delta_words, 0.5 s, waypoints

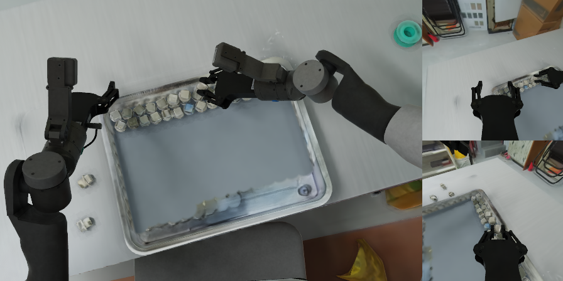R -16 1047 354, -80 58 18, 22 0 98, 19. L -225 933 319, 7 60 80, 100 1 -9, 72. Camera 1134, 0 98 22, 100 0 0

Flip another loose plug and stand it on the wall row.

R left 6 down 7 away 2 tipleft 1 close 19
